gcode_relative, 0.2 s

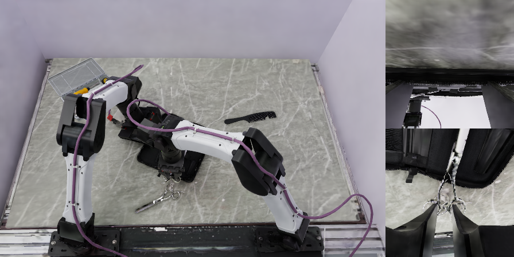R 201 50 50, 10 -5 -99, -16 -99 3, 19. L 369 115 14, -15 -34 -93, 93 -37 -2, 88. Camera -167 25 960, 51 -4 -86, -2 -100 4

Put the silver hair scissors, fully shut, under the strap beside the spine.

T1 G91 G1 X3.0 Y-2.0 Z-2.8 A-0.9 B-0.6 C0.1 S0.0
T2 G91 G1 X0.0 Y0.0 Z0.0 A0.0 B0.0 C0.0 S88.2
